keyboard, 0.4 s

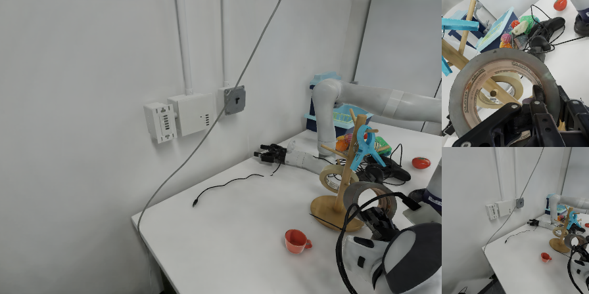R 384 408 400, 47 19 86, 58 66 -47, 18. Camera 547, -2 45 89, 100 4 0

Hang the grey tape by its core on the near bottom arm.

> a7 f3 w5 i2 l1 x18
